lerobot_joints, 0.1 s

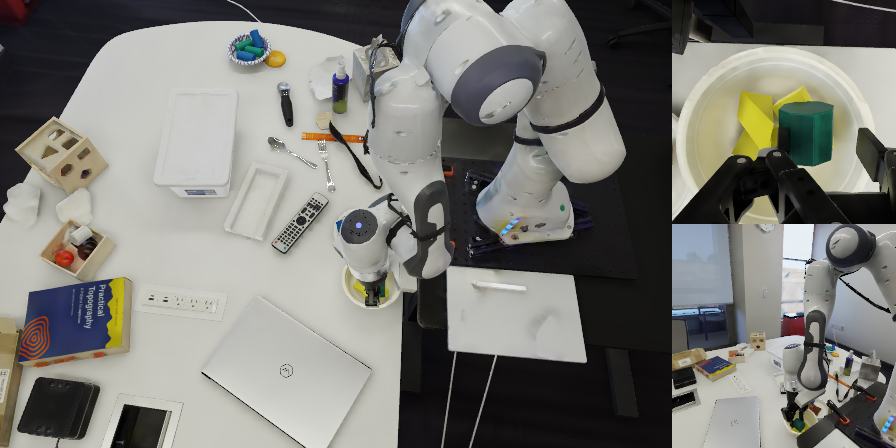R joints 19 35 8 -150 -10 176 33, 289 191 76, -18 -1 -98, -2 100 0, 53. Camera 357 577 1176, 4 -45 -89, -100 -10 1
{"j1.pos": 19.1, "j2.pos": 35.1, "j3.pos": 7.5, "j4.pos": -149.8, "j5.pos": -9.7, "j6.pos": 175.9, "j7.pos": 33.1, "grip.pos": 60}

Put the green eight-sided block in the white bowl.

{"j1.pos": 5.8, "j2.pos": 28.2, "j3.pos": 14.4, "j4.pos": -149.3, "j5.pos": -8.5, "j6.pos": 161.8, "j7.pos": 25.1, "grip.pos": 85}
